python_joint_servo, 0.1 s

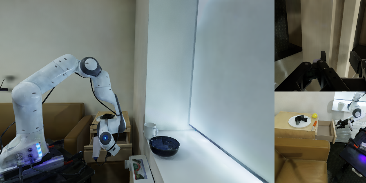R joints -14 51 -11 -127 112 122 -88, 469 -75 127, 56 53 -63, 44 45 78, 48. Camera -205 -846 709, 79 60 -13, 60 -80 1
arm.servo_j([-0.253, 0.894, -0.194, -2.223, 1.960, 2.135, -1.528])
arm.gripper.move(0.048)

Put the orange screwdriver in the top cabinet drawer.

arm.servo_j([-0.034, 0.588, -0.168, -2.367, 1.957, 2.517, -1.245])
